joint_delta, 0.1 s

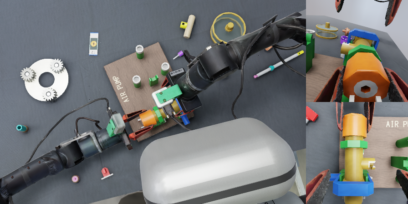R joints 29 152 -51 -15 -68 1, 310 -19 150, -7 42 -91, 98 18 1, 74. L joints 12 131 -70 72 -25 -31, 284 63 82, 17 -99 -1, -96 -17 21, 43. Camera 166 75 1037, 17 -5 -98, -26 -96 0

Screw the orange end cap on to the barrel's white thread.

R500500500500500500501 L498511500500507503457
